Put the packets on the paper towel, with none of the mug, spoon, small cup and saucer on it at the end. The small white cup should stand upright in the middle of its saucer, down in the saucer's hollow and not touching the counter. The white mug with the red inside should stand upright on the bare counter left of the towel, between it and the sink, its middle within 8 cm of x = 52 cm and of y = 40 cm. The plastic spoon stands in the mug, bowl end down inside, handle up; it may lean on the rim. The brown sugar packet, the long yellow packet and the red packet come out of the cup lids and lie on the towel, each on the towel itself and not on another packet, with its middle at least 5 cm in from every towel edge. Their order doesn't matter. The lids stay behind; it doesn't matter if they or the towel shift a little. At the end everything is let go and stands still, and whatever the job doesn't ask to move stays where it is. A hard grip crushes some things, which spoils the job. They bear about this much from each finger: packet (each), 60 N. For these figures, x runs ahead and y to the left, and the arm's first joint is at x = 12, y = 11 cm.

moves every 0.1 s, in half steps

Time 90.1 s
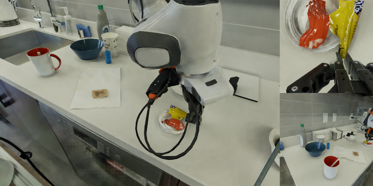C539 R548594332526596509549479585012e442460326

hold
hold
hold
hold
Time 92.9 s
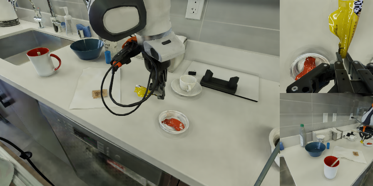C539 R520585352517599503533491594012e423449320

R447496546501488504490
R444498549501488504490
R439500549500488506490
R431500555498486506490
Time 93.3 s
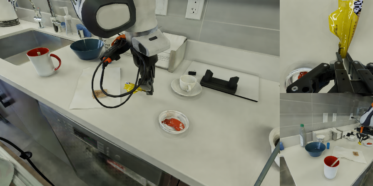C539 R511586359514599502527494596012e420448319

R447498544501490504490
R444498547501488504490
R441500550500488506490
R430500557498486506490
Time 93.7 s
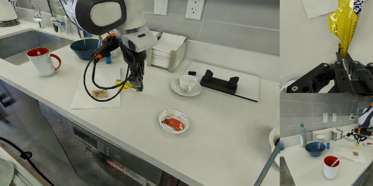C539 R503587364512599501522497598012e418447319

R446498547501490504490
R443500551500488506490
R438502553498488506490
R431502561497486508490
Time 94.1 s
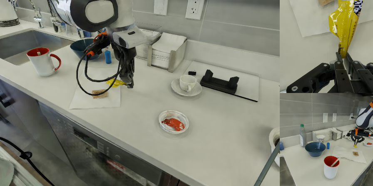C539 R493588372509600499515500599011e416447319

R447498552499488504490
R446500554498488506490
R444500555498488506490
R440500560498486506490
